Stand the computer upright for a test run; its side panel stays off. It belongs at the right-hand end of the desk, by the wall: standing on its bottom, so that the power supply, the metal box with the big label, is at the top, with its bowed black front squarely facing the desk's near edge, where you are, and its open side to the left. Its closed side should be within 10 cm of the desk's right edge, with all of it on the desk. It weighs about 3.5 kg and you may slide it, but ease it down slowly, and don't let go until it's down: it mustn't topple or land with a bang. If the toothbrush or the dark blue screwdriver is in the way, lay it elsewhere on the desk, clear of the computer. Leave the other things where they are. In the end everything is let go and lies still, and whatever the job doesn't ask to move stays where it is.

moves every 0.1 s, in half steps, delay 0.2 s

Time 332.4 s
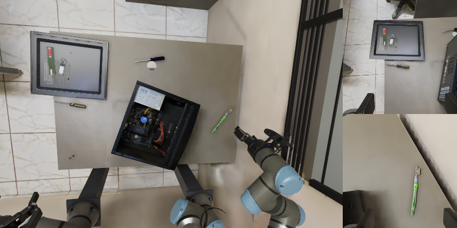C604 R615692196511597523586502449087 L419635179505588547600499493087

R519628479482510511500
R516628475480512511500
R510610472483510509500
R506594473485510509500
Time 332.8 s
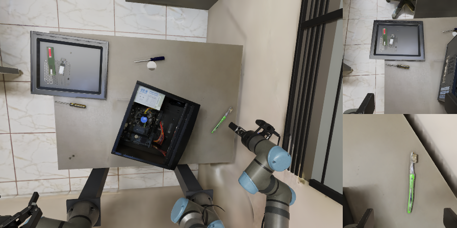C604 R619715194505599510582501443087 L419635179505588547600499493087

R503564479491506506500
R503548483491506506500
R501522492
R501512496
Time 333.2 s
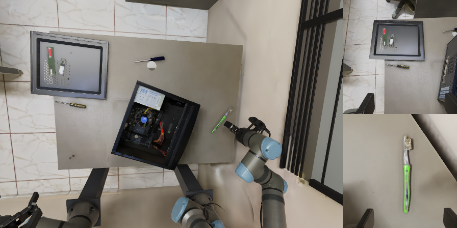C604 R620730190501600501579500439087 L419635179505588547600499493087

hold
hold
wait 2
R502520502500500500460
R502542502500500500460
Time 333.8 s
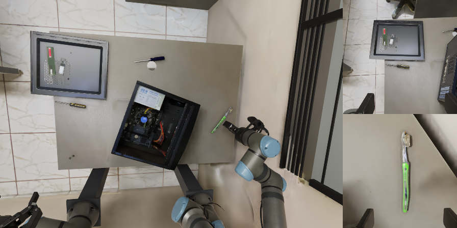C604 R620733189500600500579500438087 L419635179505588547600499493087

R502576500500500500460
R502592498500500500475
R502604498500498500491
R502602498
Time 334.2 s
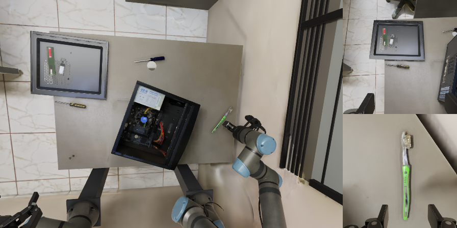C604 R621741189500600500578500438050 L419635179505588547600499493087

R499588496
R499572496
R497546496
R500532498
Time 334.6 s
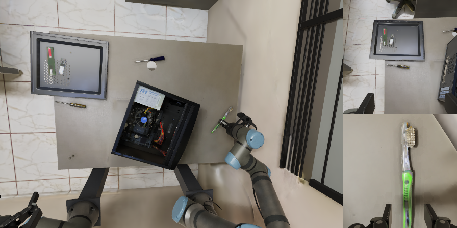C604 R621758189500600500579500439045 L419635179505588547600499493087

R500514498
R500508498
R500500498500500500460
R500500498500500500460
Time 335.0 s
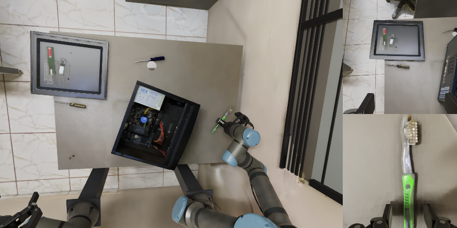C604 R621764189500600500579500439045 L419635179505588547600499493087

R500500498500500500460
R500500498500500500473
R500500500500500500486
R500500500500500500486
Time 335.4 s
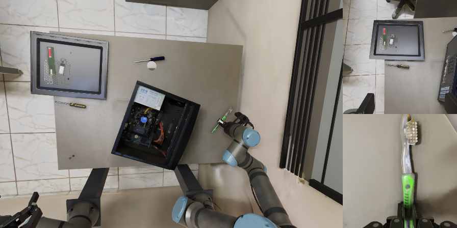C604 R621764189500600500579500439014 L419635179505588547600499493087

R500500500500500500486
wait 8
R500482500
R500464500
R499432504
R500412510500502500490
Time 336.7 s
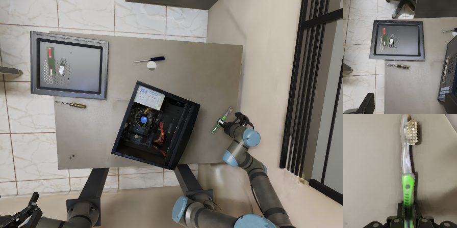C604 R621762189500600500579500439014 L419635179505588547600499493087

R496408547500508500490
R491422581500512500490
R485456616500516500490
R484482622500518500490
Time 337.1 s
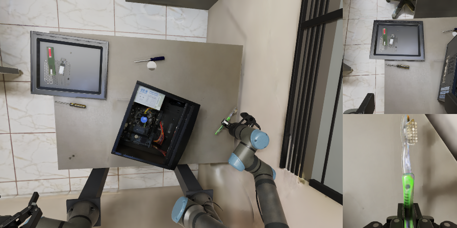C604 R621748193500600499577500436014 L419635179505588547600499493087

R483500631500520500490
R483500629500518500490
R481502631500518500490
R481502629500518500490
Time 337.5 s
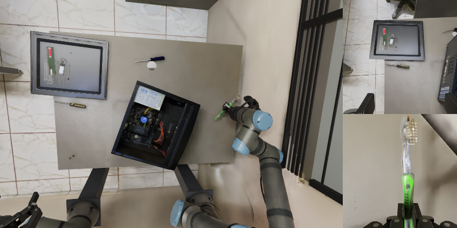C604 R618744215500600499570500428014 L419635179505588547600499493087

R483502629500520500490
R483502629500518500490
R483504629500518500490
R481504629500518500490
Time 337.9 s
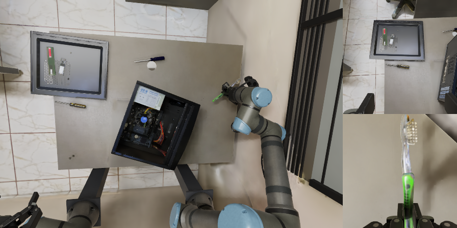C604 R615744239500600499561499420014 L419635179505588547600499493087

R482530614500518500490
R485558604500516500490
R490584562500510502490
R493588532
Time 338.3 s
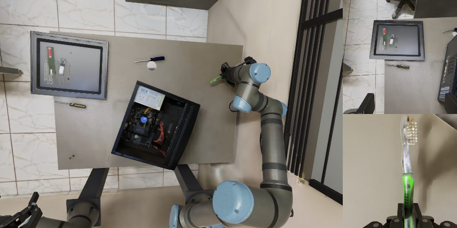C604 R612746261501600500551499414014 L419635179505588547600499493087

R497572505
R498552502
R498528500
R498522500
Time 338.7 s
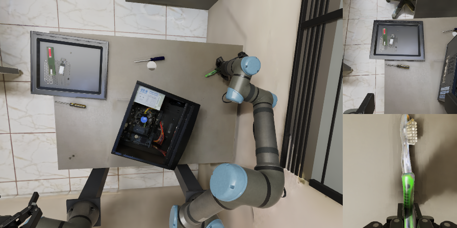C604 R611760267500600500549500413014 L419635179505588547600499493087

R498512500
R498510500
R498504500
R498504500
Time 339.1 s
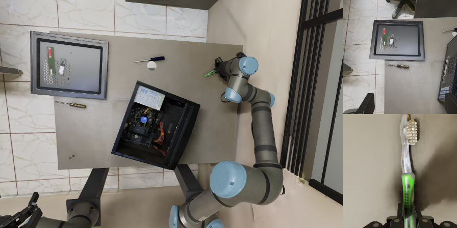C604 R611763267500600500549500413014 L419635179505588547600499493087

hold
hold
R498502500500500500532
R498502500500500500532
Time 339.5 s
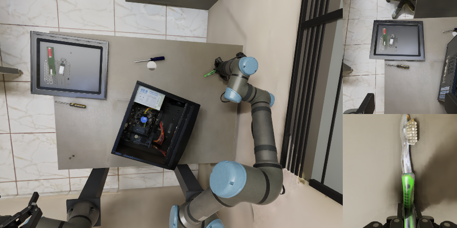C604 R611763267500600500549500413014 L419635179505588547600499493087

R498500500500500500532
R500500500500500500521
R500500500500500500508
hold
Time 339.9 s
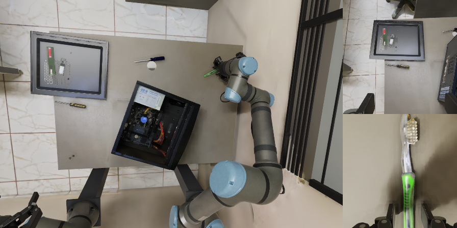C604 R611764267500600500548500413041 L419635179505588547600499493087

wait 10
R500484500 L517502519499494496500
R500470500 L537502539496488490500
R502442500 L566506566493478485500
R502424502 L580510578491474483500
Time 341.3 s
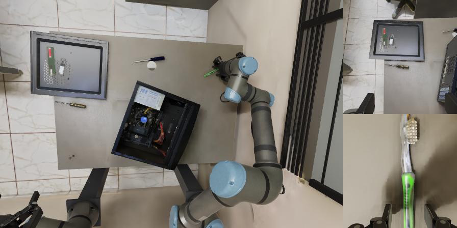C604 R611763267500600499548500413045 L420635181505588547600498495087

R502402502 L595518586491470481500
R503394504 L599520583491470481500
R505394503506498497540 L604526580491470481500
R507402503510494496540 L606530578491470483500
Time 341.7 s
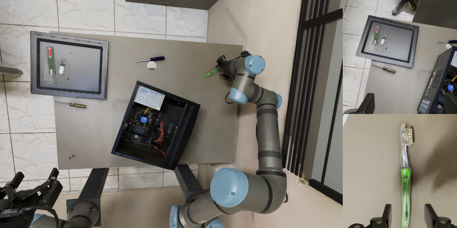C604 R611750267500600499549499413045 L435638194507590544598487512087

R508392499513492496540 L607536572491470483500
R510378496513492496528 L609538569491470483500
R509366490513494496515 L610544563491470485500
R506366487513494496500 L611548559490470486500
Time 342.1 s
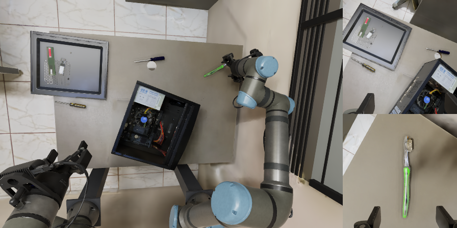C604 R612731267501600505552504414079 L454643208509591540592478531087

R503366483513494494500 L612552552490470487500
R503368479513492494500 L612554550490472487500
R502370473511492494500 L613558544490472489500
R501370469511492494500 L612562540490472487500
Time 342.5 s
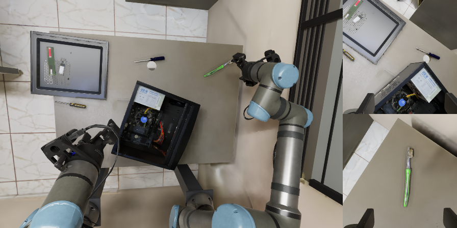C604 R613707265504599514555509417087 L474652219510593536582473550087

R496370466513492494500 L613566534490472489500
R496372464513492494500 L612568530490472489500
R495374458513492494500 L611570524490472491500
R494374454513494494500 L611574522490472491500
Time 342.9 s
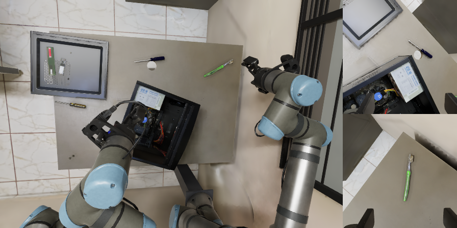C604 R613684260507597522560513421087 L494664226510594532570471565087

R492376449513494494500 L610578516492472491500
R489378445513492492500 L609580512490472491500
R486382441513492492500 L606582505491472493500
R486384438513492492500 L604582503491474493500
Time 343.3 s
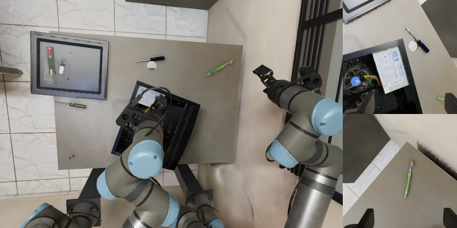C604 R611661252510595530564517425087 L513677229510595528556471578087

R486392438513494492500 L589576499493476495500
R484400440511494492500 L577566497493480495500
R488424451509494494500 L554546495495486497500
R492442461505496495500 L538534496498490498500
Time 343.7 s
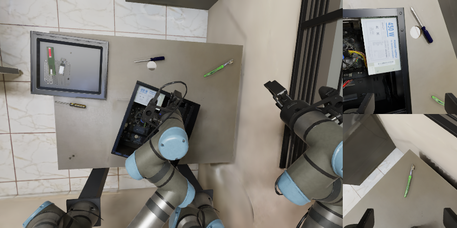C604 R609641242513591538568520430087 L531691230509597524541474587087

R496472478 L518516499
R496488488 L508508501
hold
hold
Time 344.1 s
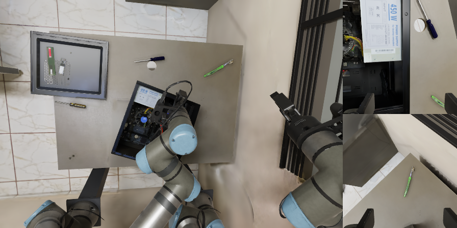C604 R607631236514590542570520432087 L537697229509597523536475590087

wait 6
L505522505500500500462
L508546511500502500462
L511582518500502500463
L511602520500500500480
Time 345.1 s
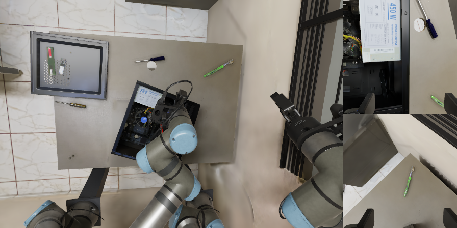C604 R607631235515590542570520432087 L538699230509597524536475590078

L510616527
L510618527
L506602525
L505586519
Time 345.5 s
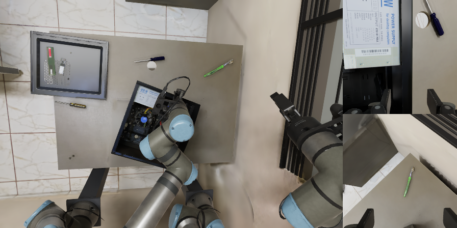C604 R607631235515590542570520432087 L540717234509597524536474590050

L502556514
L502538510
L499516504500500500482
L498508502498500500482
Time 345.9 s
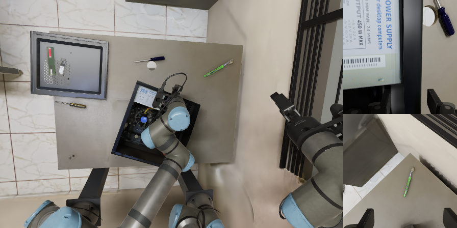C604 R607631235515590542570520432087 L542731237509597524536475590050

L498502502498500500476
L498502502500500500491
L498502500500500500488
L498500500500500500494
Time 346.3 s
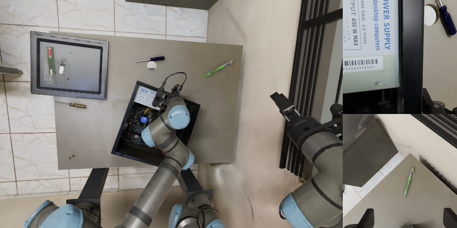C604 R607631235515590542570520432087 L542733237509597523536475590029

L498498498500500500475
L498496500500500500480
L498496500500500500481
L498496500500500500484
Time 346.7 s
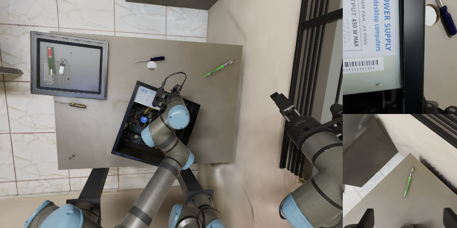C604 R607631235515590542570520432087 L542733237509597523536475590018

L500496500500500500484
L500496500500500500484
L500496500
L500496500
L500496500
L500496500
L500496500
L500496500
L500492498
L500490498502500498490
L499480494506500497490
L499472492508500497490
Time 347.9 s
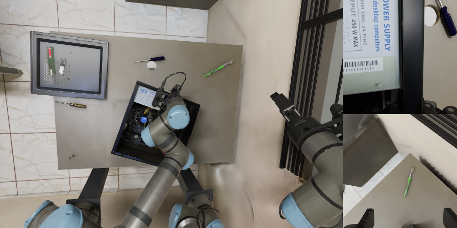C604 R607631235515590542570520432087 L541733237509597523536475590016

L496462487510500496490
L497456484511500494490
L494444479515500493490
L494438475519500493490
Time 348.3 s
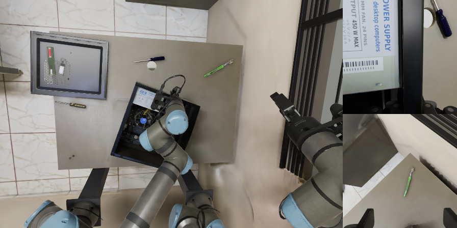C604 R607631235515590542570520432087 L540728236510596527535471589016

L491430467521502490490
L490426463523502490490
L487420458525502490490
L484420454525500490490
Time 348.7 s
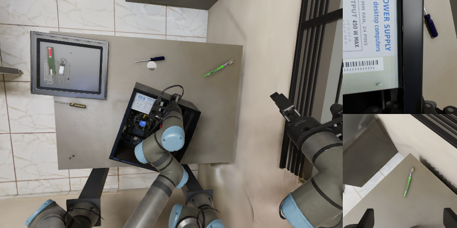C604 R607631235515590542570520432087 L538718231515591538534459585016

L482422450526500488490
L481424448524500488490
L479426445527500490490
L478428443525500490490
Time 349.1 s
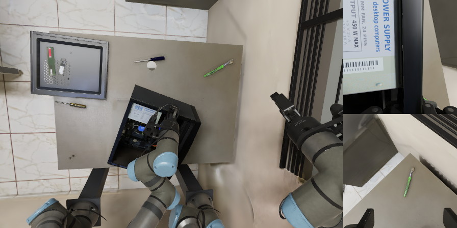C604 R607631235515590542570520432087 L535705223520583551531445577016

L478430439527500490490
L478434439524500488490
L475438435527500490490
L475442433526500488490
